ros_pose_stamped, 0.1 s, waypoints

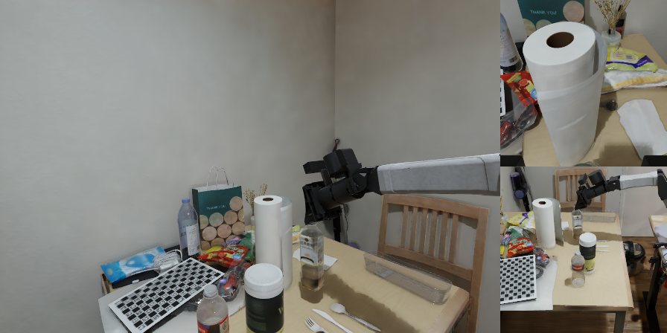R 600 -96 253, 87 -14 -48, -17 -99 -1, 28. Camera 156 441 518, 80 -58 -14, -59 -80 -4
pose: {position: {x: 0.6002, y: -0.0961, z: 0.2528}, orientation: {x: 0.856, y: -0.074, z: 0.510, w: 0.040}}
gripper: {position: 0.0276}

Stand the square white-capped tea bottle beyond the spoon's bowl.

pose: {position: {x: 0.6180, y: -0.1131, z: 0.2565}, orientation: {x: 0.853, y: -0.071, z: 0.515, w: 0.045}}
gripper: {position: 0.0000}
